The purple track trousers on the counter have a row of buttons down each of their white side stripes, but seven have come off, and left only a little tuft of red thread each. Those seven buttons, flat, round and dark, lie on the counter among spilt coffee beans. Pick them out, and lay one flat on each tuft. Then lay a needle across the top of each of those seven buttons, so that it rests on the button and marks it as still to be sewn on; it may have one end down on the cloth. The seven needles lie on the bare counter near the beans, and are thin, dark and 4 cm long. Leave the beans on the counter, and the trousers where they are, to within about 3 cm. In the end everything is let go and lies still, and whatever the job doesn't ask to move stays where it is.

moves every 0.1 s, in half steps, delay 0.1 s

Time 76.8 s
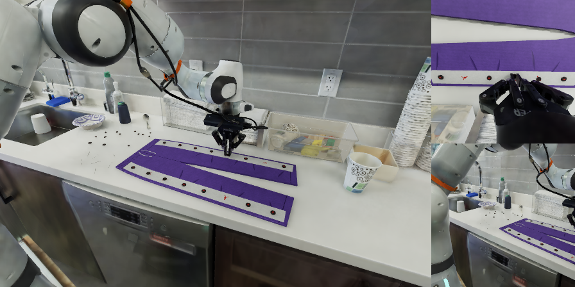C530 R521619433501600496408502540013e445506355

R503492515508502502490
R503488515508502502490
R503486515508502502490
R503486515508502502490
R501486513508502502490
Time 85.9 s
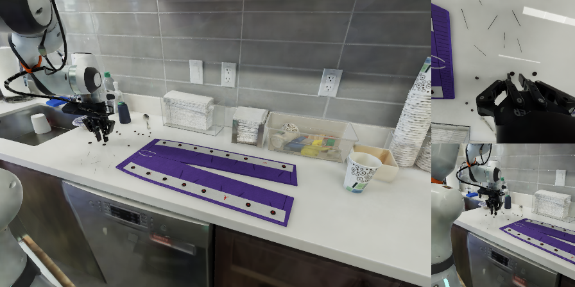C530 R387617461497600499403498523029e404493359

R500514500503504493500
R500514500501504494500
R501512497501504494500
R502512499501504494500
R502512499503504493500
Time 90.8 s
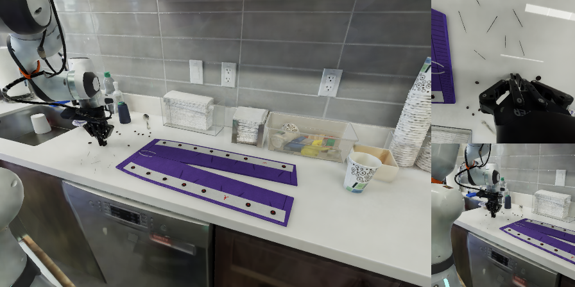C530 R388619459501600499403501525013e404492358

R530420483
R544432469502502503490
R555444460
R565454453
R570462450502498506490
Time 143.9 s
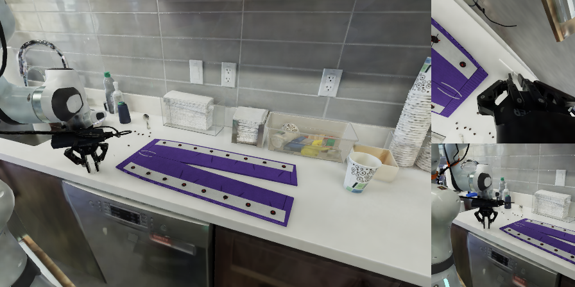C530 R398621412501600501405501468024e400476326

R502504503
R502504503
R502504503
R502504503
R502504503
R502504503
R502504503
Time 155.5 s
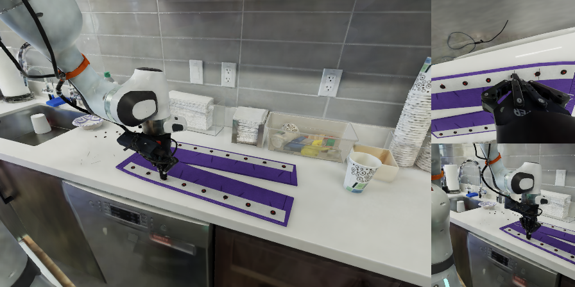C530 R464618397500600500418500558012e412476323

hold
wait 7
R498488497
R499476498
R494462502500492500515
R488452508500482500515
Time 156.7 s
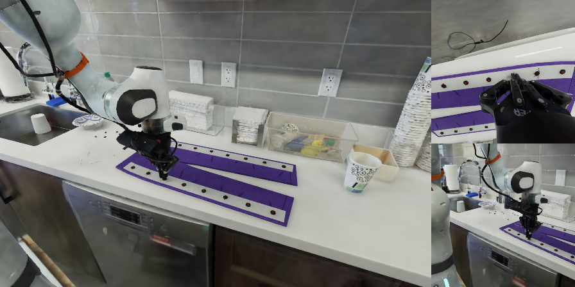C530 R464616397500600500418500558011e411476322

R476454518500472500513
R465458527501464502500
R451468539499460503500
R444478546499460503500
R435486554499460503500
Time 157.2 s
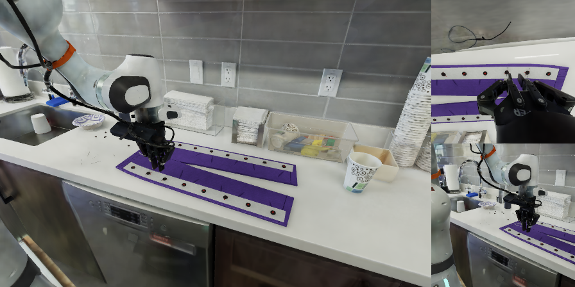C530 R458609400501600500410501543024e407475318

R429492560499458503500
R428496561499458503500
R427498564500458504500
R427502564500460504500
R428504566500460504500
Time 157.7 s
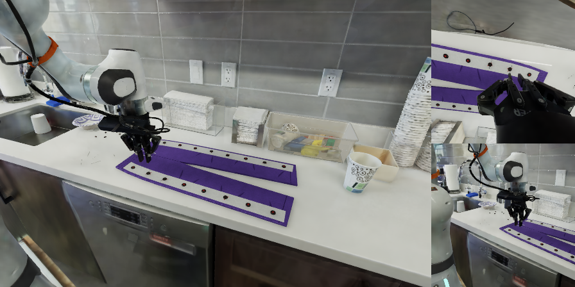C530 R444608409502600500402502522024e404475319

R427508568499460506500
R426510569499460506500
R427510571499458506500
R427510571499458506500
R427510571498458504500
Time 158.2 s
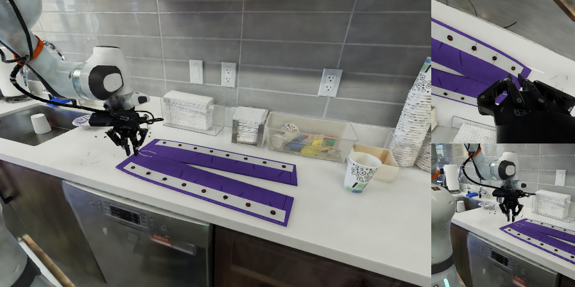C530 R429607419502600501400502498024e404476323

R427512571496458505500
R427514571496458505500
R427516571496458505500
R430522569498460504500
R432528568498460504500
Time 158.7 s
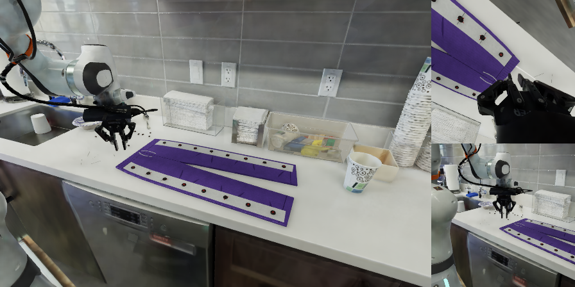C530 R418607428502600501403502478024e404477329

R439534563498458504500
R444540560498458504500
R452542555498458504500
R460544549498458504500
R469540544499462506500
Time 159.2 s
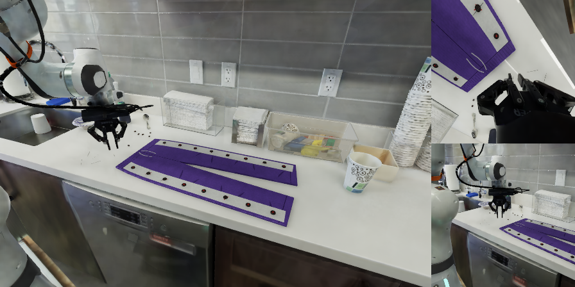C530 R408611435502600499410502456024e406479336

R476538537500466504500
R483534532502476506500
R488532529503484505500
R489530526503488505500
R490528525502492503500
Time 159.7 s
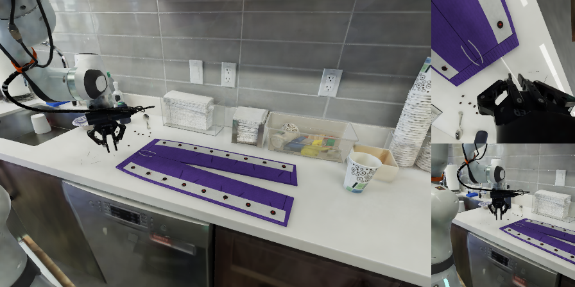C530 R406615436502600498415500447024e407481340

R490526525502492503500
R490524525503494505500
R490524525505494504500
R492526524505494504500
R491526523502494503500
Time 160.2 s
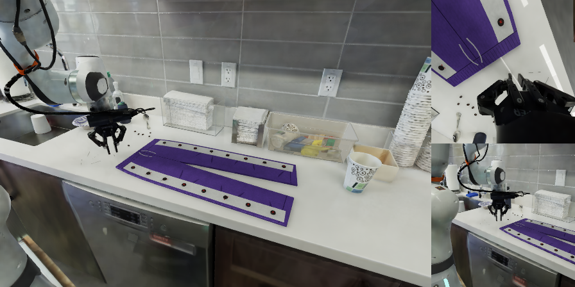C530 R406617437501600498416500446024e408482342

R492526522502494503500
R492526522502494503500
R492524522505496504500
R492522522505496504500
R493522519504496502500
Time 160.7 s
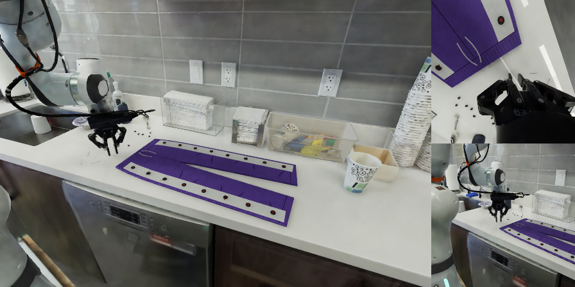C530 R406619437501600498416500445024e408482343

R494522516
R494522516
R494522516
R494520516
R494518516
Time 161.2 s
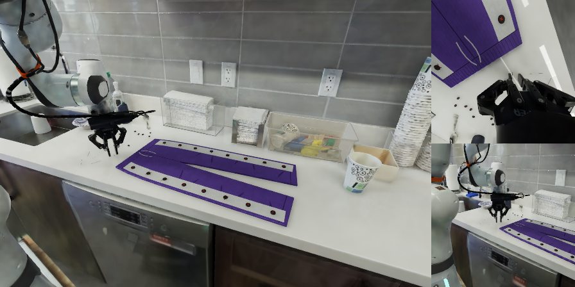C530 R406619437501600498417500445024e409483343

R494518516
R494518516
R494516513
R498512511
R500506507
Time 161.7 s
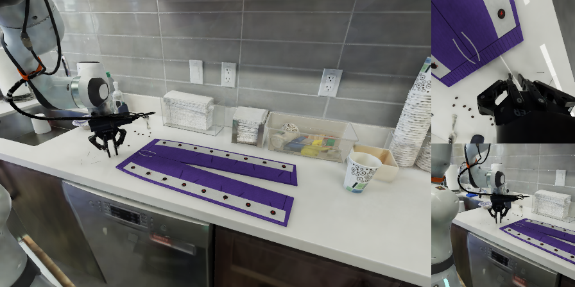C530 R405621438501600499417500444024e409483345

R500500507
R500500504
hold
hold
hold
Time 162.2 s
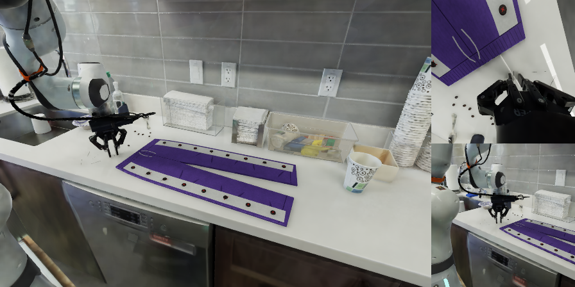C530 R405621439501600500417500444024e409484345

hold
hold
R501500497498500501476
R501500497498500501476
R501500497498500501479
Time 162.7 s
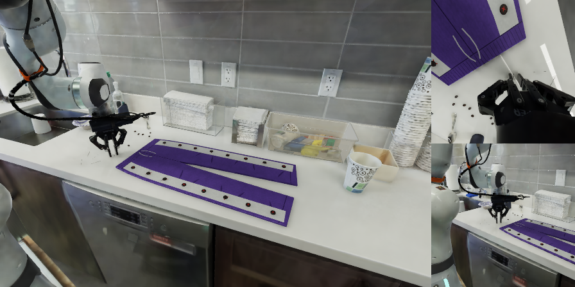C530 R405621439500600500417500444011e409484345

R500502496498500501489
hold
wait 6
R500484496
R500468496
R506448501500510500499
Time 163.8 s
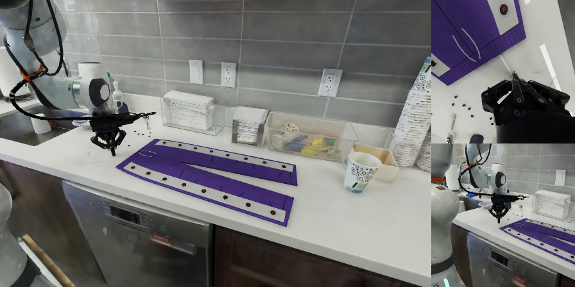C530 R405621438500600498417499444001e409484345

R512428507502518499499
R526422514503526498499
R535424518503534498499
R550438522505538497499
R561452528503540498499
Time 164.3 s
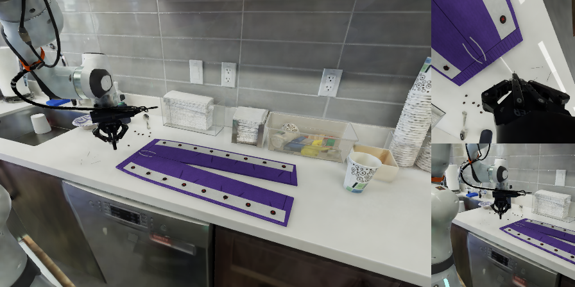C530 R411612441499600498410498456001e409483343

R569464534503540498499
R574474538503540498499
R576482544502542499499
R575488547502542499499
R575492549502540499499
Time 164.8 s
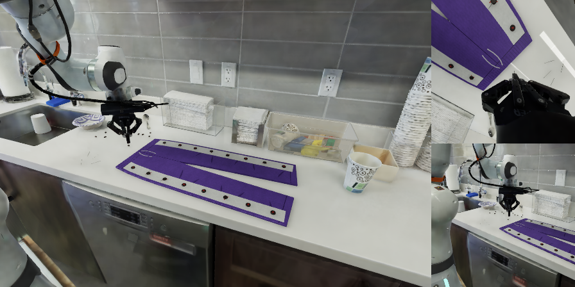C530 R425609446499600499403499476001e412484344

R574494552502540499499
R575492554501540497499
R575492554501540497499
R575492554501540497499
R574492552501540497499
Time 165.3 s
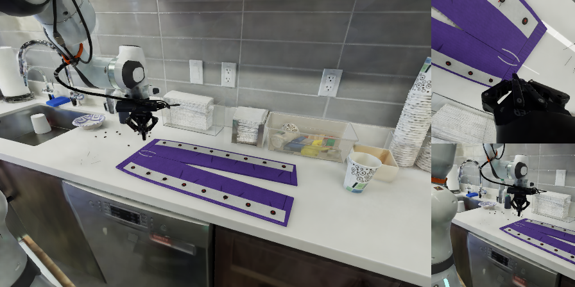C530 R438610452499600499400499495001e417487349

R553492542501530497499
R548492538501530497499
R542490535501532497499
R534490530501528497499
R530496528503528498499
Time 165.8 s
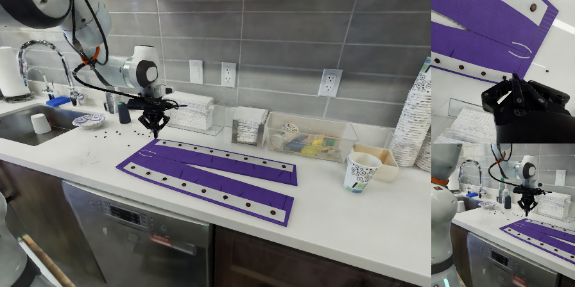C530 R448610457499600499401499512001e420491354

R523502525503526498499
R520504523502526499499
R517502522503522498499
R514502522503522498499
R511502521503524498499
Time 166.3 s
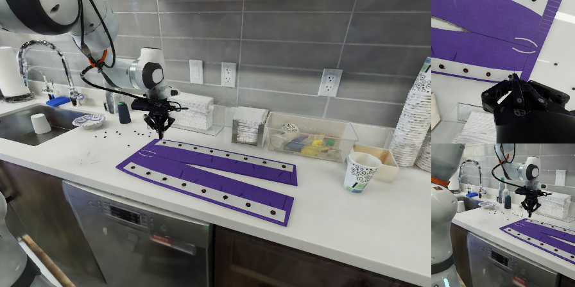C530 R451613458499600498402499522001e422493356

R509502521503524498499
R506504520503518498499
R503502519503514498499
R500498519505510497499
R500494519505508497499
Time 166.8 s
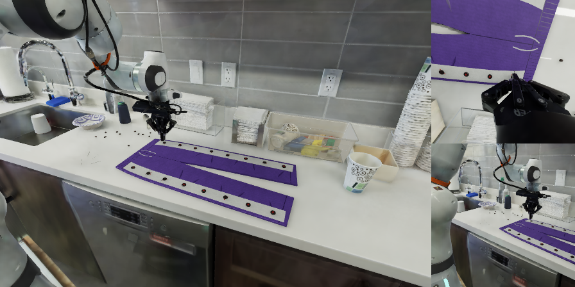C530 R452615458498600497404499529001e423495358

R500490519505508497499
R500488519505508497499
R500488519505508497499
R499490517505506497499
R500494512503504498499
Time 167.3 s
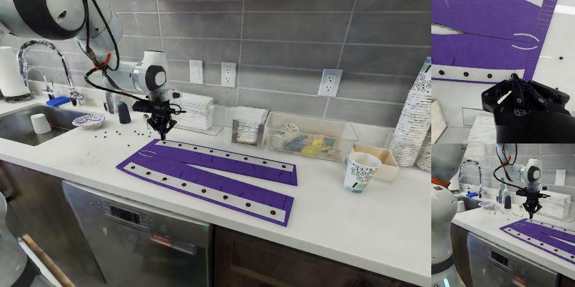C530 R453614460499600499405499531001e423495358

R500498504
hold
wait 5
R500508500
R500514500
R500516500
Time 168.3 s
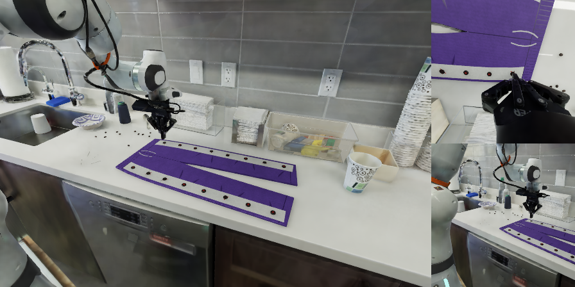C530 R453614461499600500405499532001e422495358

R501518502
R503520501
R503518501
R503516501
R503510501
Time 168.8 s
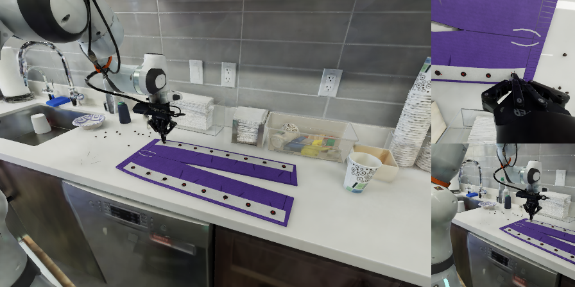C530 R453618461499600500405499533001e423496359

R502504499
hold
hold
hold
R502500499501498497514
R502500499501498497508
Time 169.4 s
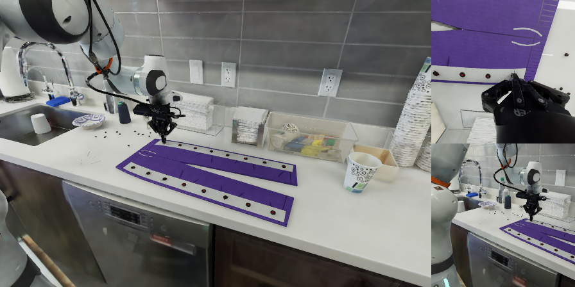C530 R453618461499600500405499533002e423497360

R502500499499498498507
hold
hold
hold
hold
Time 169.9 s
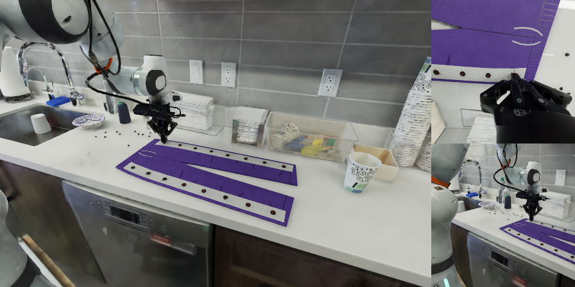C530 R453618461500600500405500532008e423497360

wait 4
R499488498
R499478498
R492462495500506500515
R487448491500510500515
R472444482500516500513
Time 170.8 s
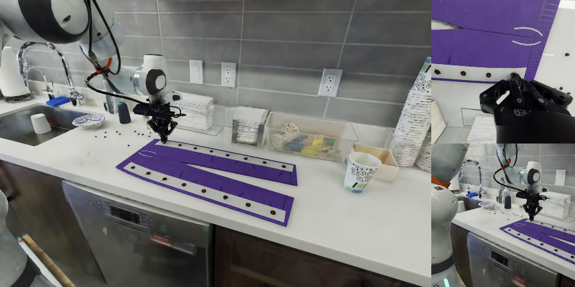C530 R453616462500600500406500533021e422496359

R459444474498518501500
R441454460498520501500
R429462448498522501500
R419470441499522503500
R413474435499522503500
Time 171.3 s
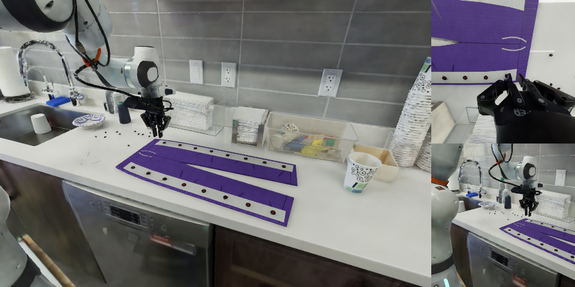C530 R445610458501600499409501542024e418491354

R410478434502522503500
R408480438504524502500
R406484439505524504500
R407484441507524503500
R407486441507522503500
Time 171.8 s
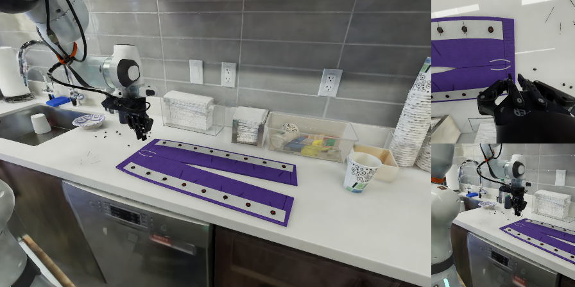C530 R428609447501600497415502553024e411485346

R407486441507522503500
R407486441505524504500
R408486443505524504500
R409488444507524503500
R409492444507524503500
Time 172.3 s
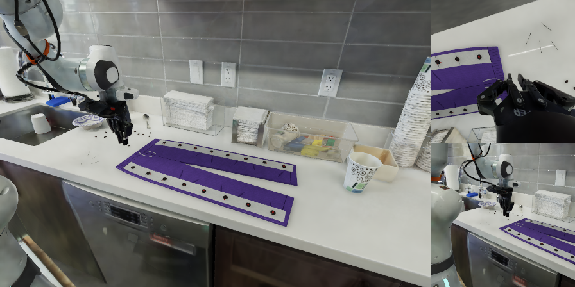C530 R414609439501600497421503562024e406481339

R410498446507524503500
R414504448504524502500
R425510453504524502500
R432514458505522504500
R445518466507522503500
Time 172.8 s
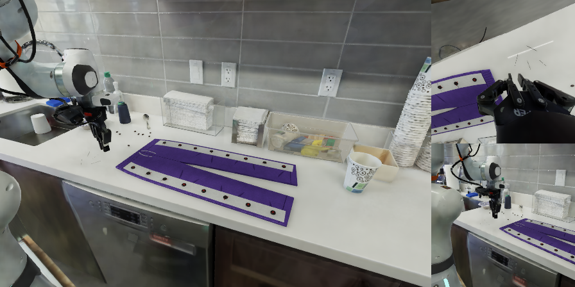C530 R400612430501600497429503571024e403479334

R454520473507524503500
R465518480505522504500
R472516487504520502500
R481512493504514502500
R486512500504510502500
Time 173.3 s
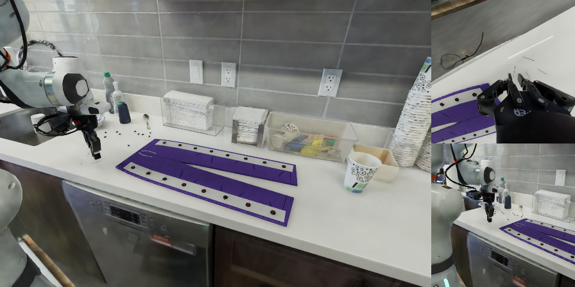C530 R395616426501600498437502578024e401479334

R488512503504506502500
R489514505504504502500
R490514507
R490514507
R490514507
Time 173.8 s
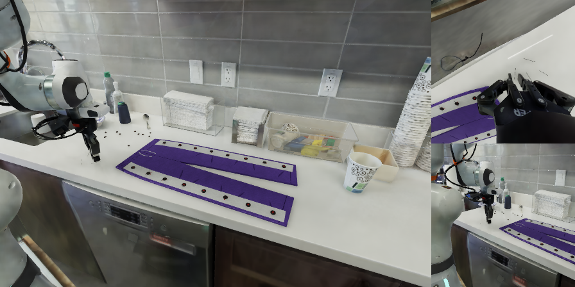C530 R395618425501600498438502578024e401479334

R490514507
R493512507
R493512507
R493510507
R493510507
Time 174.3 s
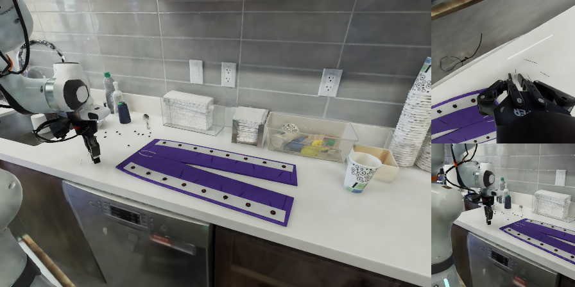C530 R394620425500600498438502578024e402479336

R494510506
R493508504
R493508504
R493508504
R493506504
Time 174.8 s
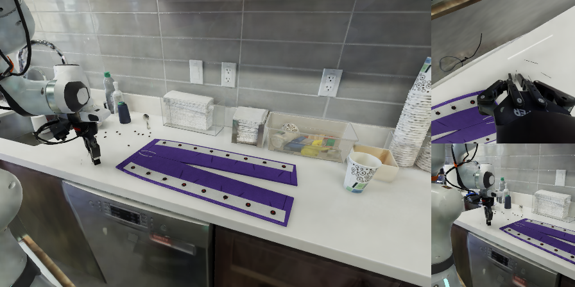C530 R394621425500600498438502578024e402480337

R494504506
R494504506
R494504506
R494504506
R495504503
R496504500
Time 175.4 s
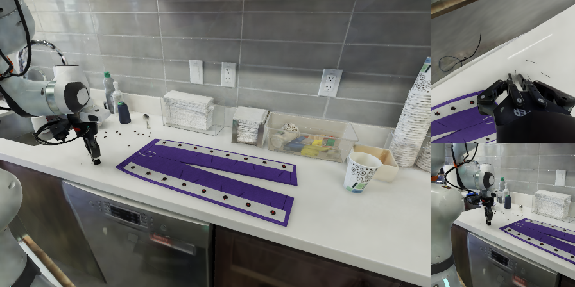C530 R394621426500600500439500579024e402480337

R497504499
hold
hold
hold
hold
hold
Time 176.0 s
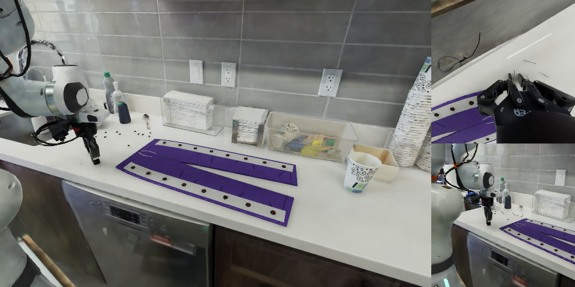C530 R393621426500600500439500579024e402480337

hold
hold
hold
hold
R501504497500500500476
R501504497500500500476
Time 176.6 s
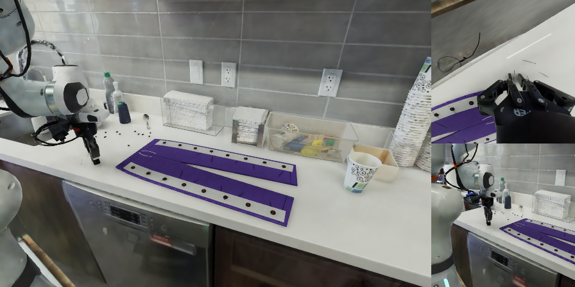C530 R393621426500600500439500579022e402480337

R501504497498500501479
R506504494497500499489
R507502493
R507502493
R507502493
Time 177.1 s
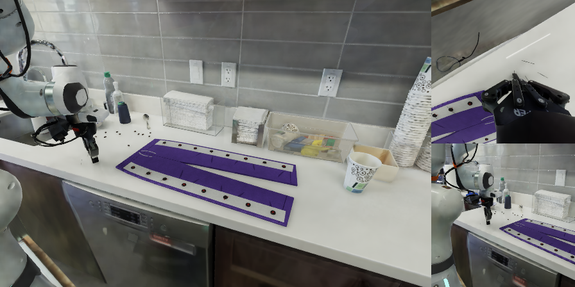C530 R393621426500600501439499579001e402479336

R507502493
R507502493
R507502493
R507502493
R507486493
R507470493
R513450494
R520432494497498499499
R533420503
R541414509500494500499
R556422514501492502499
R567432516501490502499
